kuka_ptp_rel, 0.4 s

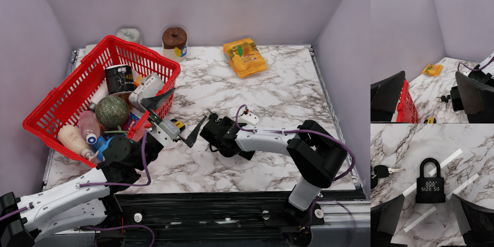R joints 49 98 53 -38 48 81, 266 -149 27, 60 -43 -67, -57 -82 2, 99. L joints -59 48 33 38 -11 23, 210 45 365, 62 -69 37, -62 -72 -30, 104. Camera -162 56 938, 49 -1 -87, -2 -100 0

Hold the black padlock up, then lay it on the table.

R: PTP_REL {A1 0.06, A2 0.08, A3 0.06, A4 -0.07, A5 0.03, A6 0.10}
R: GRIP(97.6)
L: PTP_REL {A1 0.00, A2 0.00, A3 0.00, A4 0.00, A5 0.06, A6 0.00}
